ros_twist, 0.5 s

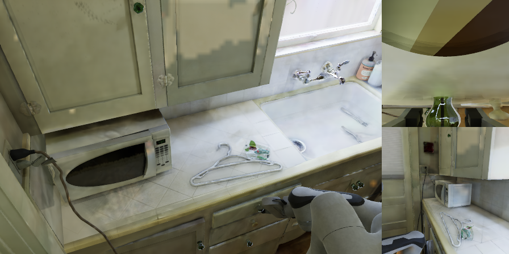R 332 -175 -145, 68 54 -50, -18 -53 -83, 40. Camera -38 544 1033, 57 -47 -67, -63 -77 0

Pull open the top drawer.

twist: {linear: {x: -0.007, y: 0.004, z: 0.000}, angular: {x: 0.01, y: 0.00, z: 0.00}}
gripper: {position: 0.027}
